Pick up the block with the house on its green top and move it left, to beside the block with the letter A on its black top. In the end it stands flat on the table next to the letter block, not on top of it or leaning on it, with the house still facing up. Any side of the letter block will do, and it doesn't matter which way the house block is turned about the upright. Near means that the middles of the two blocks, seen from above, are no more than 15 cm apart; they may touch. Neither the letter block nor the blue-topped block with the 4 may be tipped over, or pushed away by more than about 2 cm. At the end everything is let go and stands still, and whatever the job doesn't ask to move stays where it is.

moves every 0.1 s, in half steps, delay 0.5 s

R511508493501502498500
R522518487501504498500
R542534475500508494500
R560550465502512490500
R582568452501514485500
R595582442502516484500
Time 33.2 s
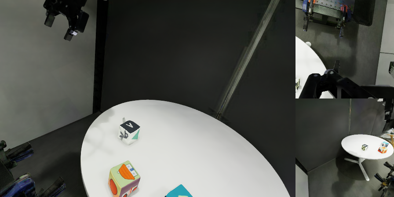C525 R425521379464592485413472541084e382442291

R608594430502518484500
R616604424503520482500
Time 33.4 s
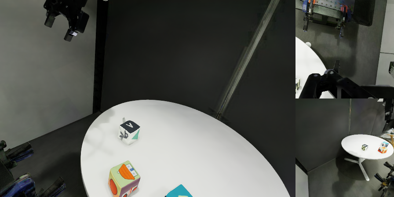C525 R426522378463592486414472543084e383442291

R622610422503522480500
R622614422503522480500
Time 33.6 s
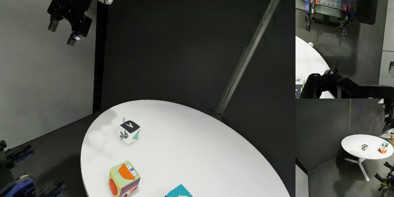C525 R431526375465593487415475547084e383442291

R621614424503520480500
R619616423503520480500
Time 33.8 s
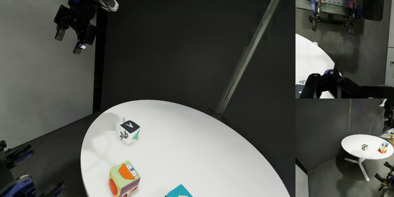C525 R439532371468594488417478551084e384442290

R620618426502520479500
R618620425502520479500
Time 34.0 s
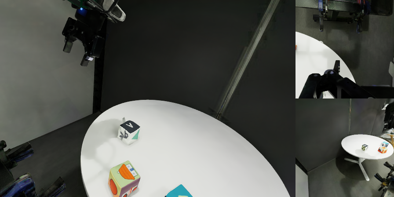C525 R448540365471595491420481556084e385442290

R617622429499520480500
R614624430499520480500
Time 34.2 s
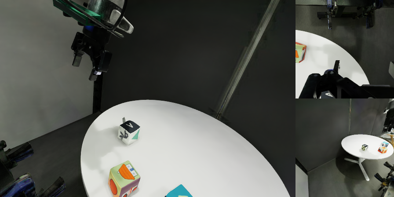C525 R457548360475597494423484561084e387442291

R605622437498518482500
R598620445500518483500
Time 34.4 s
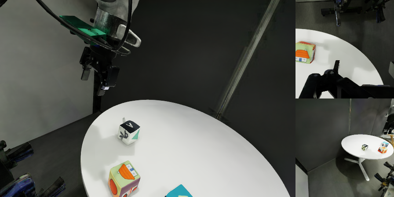C525 R466557354479598496426487566084e390443293

R583612457501516485500
R574606464503516486500
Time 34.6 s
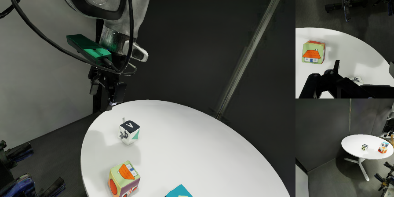C525 R474565349483599498430490571084e394444296

R560594471502512488500
R553584478504512489500
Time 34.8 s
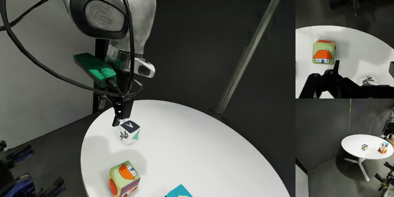C525 R483576342489599497434495575084e400446301

R542572486504508491500
R534562494504508491500
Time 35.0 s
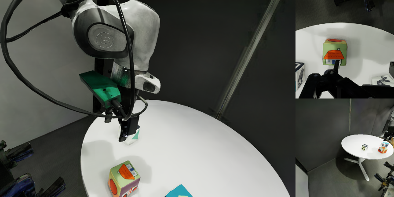C525 R488583339491600497437497578084e404447304

R527546502503504493500
R521534506503504493500
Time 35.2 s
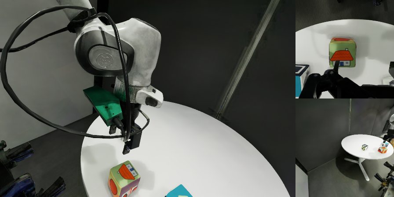C525 R492592336495600498441498581084e410450309

R519520507504502495500
R517510506
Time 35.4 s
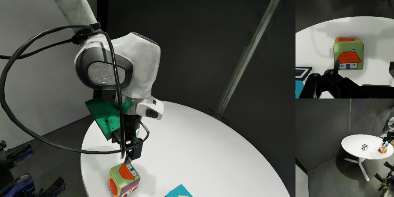C525 R494596335496600498443499582084e413452311

R516502504
R514500503
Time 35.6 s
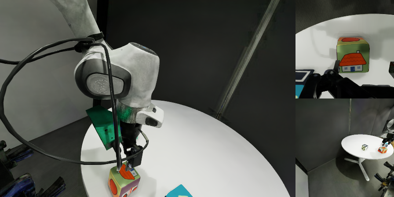C525 R495600334497600498444500583084e415454313

R513500505
R509500504
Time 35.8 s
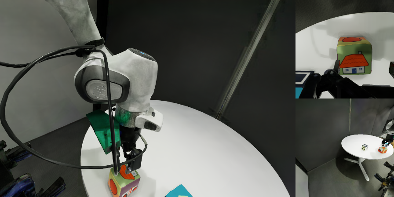C525 R496602334498600498445501583084e417455314

R506502502
hold
